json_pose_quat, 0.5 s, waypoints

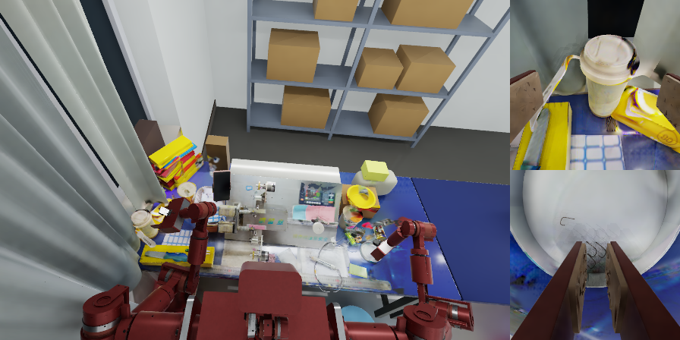R 398 -569 33, 1 1 -100, 60 -80 0, 11. L 440 450 217, 9 86 -50, 99 -10 1, 74. Camera -66 37 1179, 64 0 -77, 4 -100 3
{"right": {"position": [0.398, -0.569, 0.033], "rotation": [0.004, -0.949, -0.314, -0.004], "gripper": 0.011}, "left": {"position": [0.440, 0.450, 0.217], "rotation": [0.334, -0.641, -0.580, -0.375], "gripper": 0.074}}

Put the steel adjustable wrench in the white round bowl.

{"right": {"position": [0.399, -0.571, 0.023], "rotation": [0.002, -0.950, -0.311, 0.000], "gripper": 0.026}}
